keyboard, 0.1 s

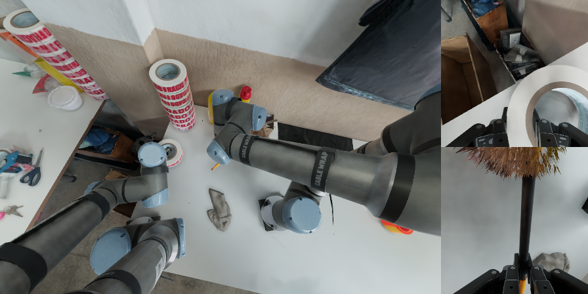R 62 656 203, 9 88 -46, 58 -42 -70, 12. L -255 704 212, -26 94 22, 66 0 75, 35. Camera 751, 6 92 38, 100 -7 0

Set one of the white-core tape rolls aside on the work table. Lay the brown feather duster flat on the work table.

R> d11 f7 s10 k5 e4 l1 x12 L> x35
